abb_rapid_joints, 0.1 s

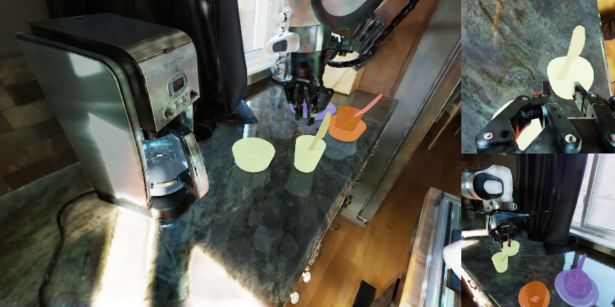R joints -9 -7 13 -133 -3 119 -69, 454 17 142, -13 -8 -99, -95 29 11, 31. Camera 256 535 420, 52 -60 -61, -75 -66 1
MoveAbsJ [-9.3,-7.5,13.0,-133.1,-2.6,119.0,-69.0], vmax, fine, tool0;
g_MoveTo 30.6;

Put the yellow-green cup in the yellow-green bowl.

MoveAbsJ [-9.6,-5.7,10.9,-131.9,4.1,120.2,-76.5], vmax, fine, tool0;
